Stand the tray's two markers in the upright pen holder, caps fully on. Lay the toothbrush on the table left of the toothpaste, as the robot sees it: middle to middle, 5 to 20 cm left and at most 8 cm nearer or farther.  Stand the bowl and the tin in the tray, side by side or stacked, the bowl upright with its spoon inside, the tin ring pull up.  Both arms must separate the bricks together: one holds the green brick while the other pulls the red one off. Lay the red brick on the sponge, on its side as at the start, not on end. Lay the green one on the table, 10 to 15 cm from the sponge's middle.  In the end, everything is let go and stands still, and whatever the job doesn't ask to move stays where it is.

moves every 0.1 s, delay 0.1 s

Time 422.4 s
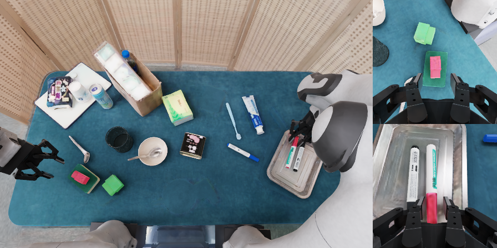C569 R624708310476585454411499546030e584573270 L394676276541588477452500412046e425545216

hold
R500500500500500499470
R500500500500500499470
R500500500500500499472
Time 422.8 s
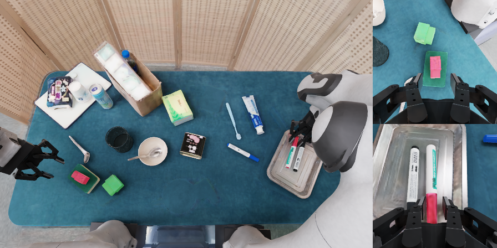C569 R624708310476585454411499546023e584573270 L394676276541588477452500412046e425545216

R500500500500499499482
R500500499500500499482
R500500499500499499482
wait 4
R501487499
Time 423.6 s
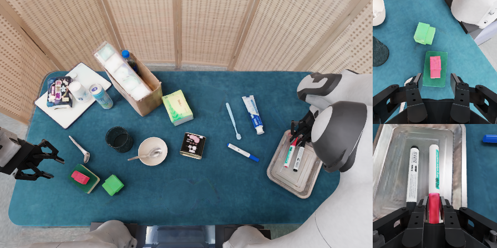C569 R624708311476585454411500545018e583573270 L394676276541588477452500412046e425545216

R501475499
R489454499502496499490
R476434498504492498490
R450431497509484497490
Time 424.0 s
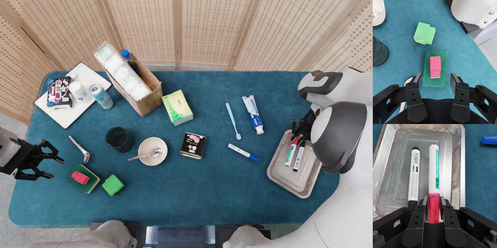C569 R624704312478586454410500544018e581570268 L394676276541588477452500412046e425545216

R428435493512478496490
R411446489515473496490
R403457486517471495490
R403464485519471496490
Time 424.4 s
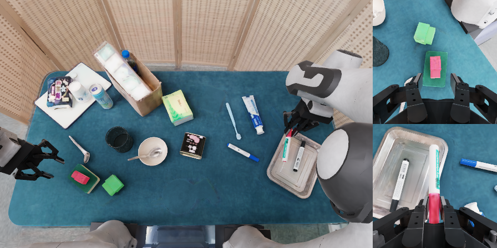C569 R609689315487590459404499527018e573558256 L394676276541588477452500412046e425545216

R407467485520471497490
R411467486520471499490
R414467488520471500490
R415468490520471501490
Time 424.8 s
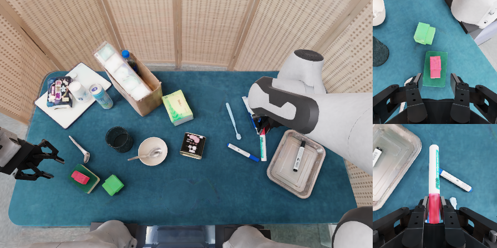C569 R576679314500597476400498493018e566547234 L394676276541588477452500412046e425545216

R416469491520470502490
R417471492519469504490
R417472492519468505490
R415473493518469508490
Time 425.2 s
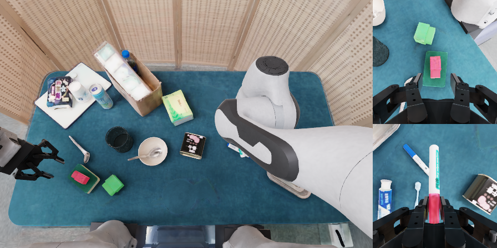C569 R548671314501600495407499463018e563545219 L394676276541588477452500412046e425545216

R413474493517469510490
R412476494516469512490
R413477495515470512490
R413478495514470513490
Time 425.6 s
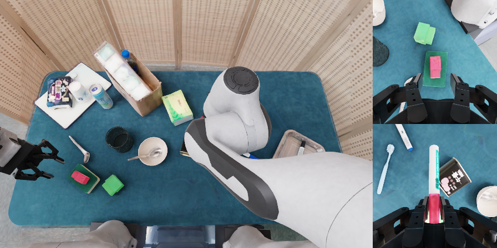C569 R520665314490599510424499435018e563544213 L394676276541588477452500412046e425545216

R412479496513470514490
R411480498512469515490
R409482501510469515490
R407485506509469516490
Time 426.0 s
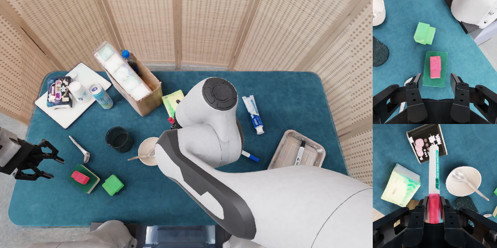C569 R493658311470594517449499414018e562544213 L394676276541588477452500412046e425545216

R405488510507470516490
R404492513506470516490
R402493514505470516490
R404495513503471516490
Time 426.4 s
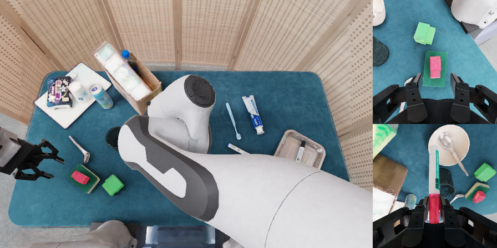C569 R466653310450586511478500402018e556545220 L394676276541588477452500412046e425545216

R406494512501472516490
R418497511500479513490
R428500509500484510490
R443502506500490507490
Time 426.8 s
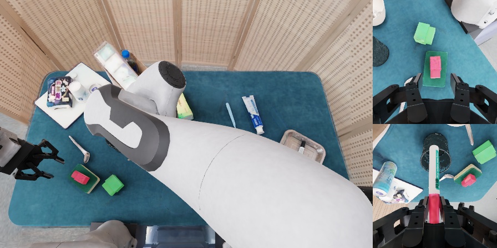C569 R442652311438578497504500400018e544549231 L394676276541588477452500412046e425545216

R454503502500493505490
R465501501499496504490
R472499501499498504490
R478497501499499504490
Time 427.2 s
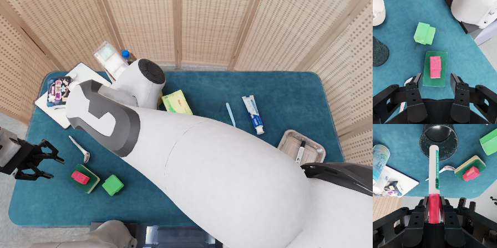C569 R432655311436577494510500401018e537553236 L394676276541588477452500412046e425545216

R482497501499499503490
R486496502
R488496502
R490496502
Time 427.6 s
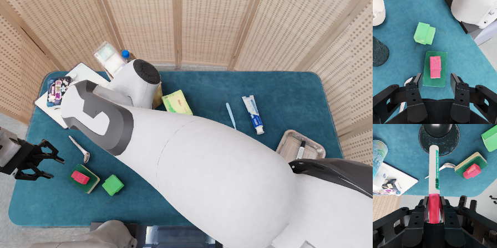C569 R428655311435576493511500401018e535554237 L394676276541588477452500412046e425545216

R491496501
R491496501
R492497501
R494498502
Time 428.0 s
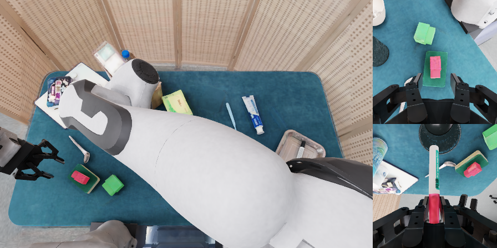C569 R427654311435575493511500401018e534554238 L394676276541588477452500412046e425545216

R498499502
hold
R502500501
R502499500
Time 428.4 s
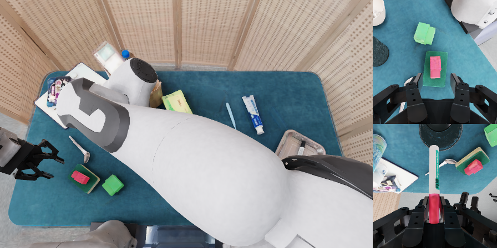C569 R425654312434575492511500401018e534555238 L394676276541588477452500412046e425545216

hold
hold
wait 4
R505508500
R509516500
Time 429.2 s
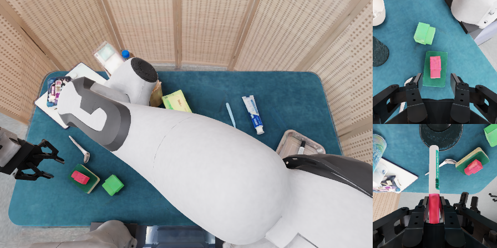C569 R425654312434574492512499401018e534555239 L394676276541588477452500412046e425545216

R513531500
R517543500
R519552500
R519555501
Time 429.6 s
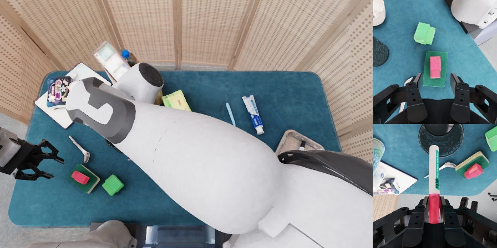C569 R428661312433573491512499401018e533556241 L394676276541588477452500412046e425545216

R517551501502501498490
R515545501502501498490
R512535501502501498490
R510526501
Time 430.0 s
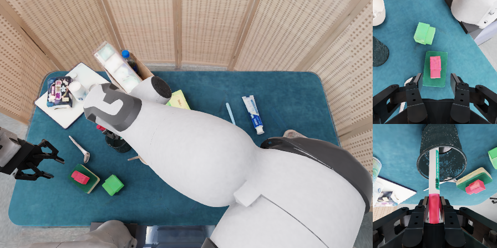C569 R432675312433573491513499401018e530559245 L394676276541588477452500412046e425545216

R508518501
R507513500
R506509500
R505507500
